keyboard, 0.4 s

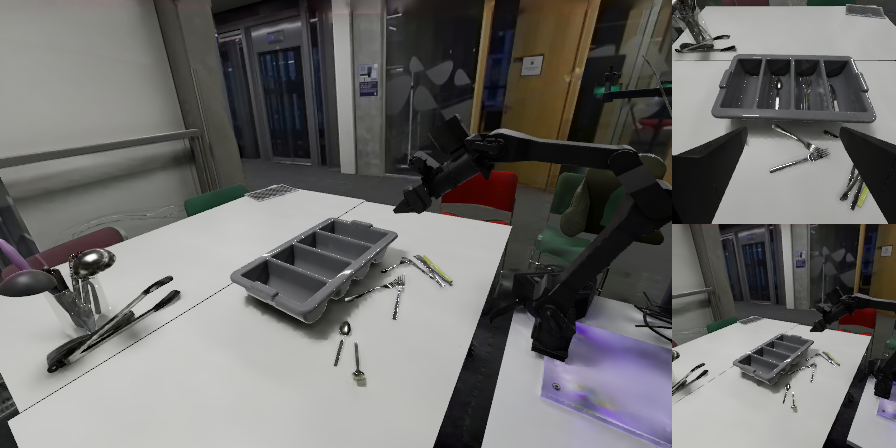R 159 267 707, -65 63 43, 56 1 83, 86. Camera 593, -2 40 91, 100 5 0

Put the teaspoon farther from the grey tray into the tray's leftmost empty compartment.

> a13 f13 s13 k6 l1 x43
